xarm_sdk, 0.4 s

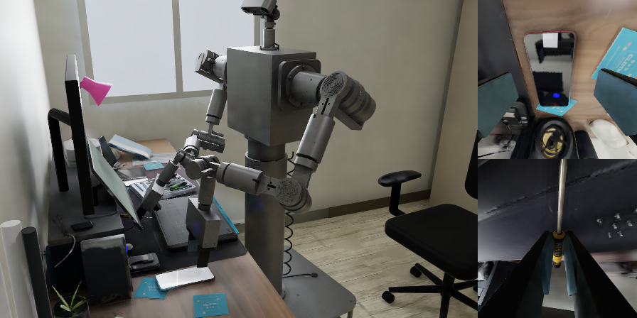R 446 -204 27, 51 -26 -82, 47 88 1, 11. L 411 230 78, 17 -2 -99, 12 99 0, 81. Base. Camera 854 1207 766, -48 -81 -34, -86 51 0
right.set_servo_cartesian([446.2, -204.5, 27.0, 179.2, 35.1, 151.3])
right.set_gripper_position(119)
left.set_servo_cartesian([411.0, 230.3, 78.0, -179.9, 9.8, 173.3])
left.set_gripper_position(841)
base.move(0.0, 0.0, 0.0)

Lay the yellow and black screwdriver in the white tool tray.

right.set_servo_cartesian([440.0, -231.1, 60.9, 179.0, 35.1, 164.8])
right.set_gripper_position(0)
left.set_servo_cartesian([411.5, 223.7, 42.1, -179.9, 9.2, 171.3])
left.set_gripper_position(846)
base.move(0.0, 0.0, 0.1)
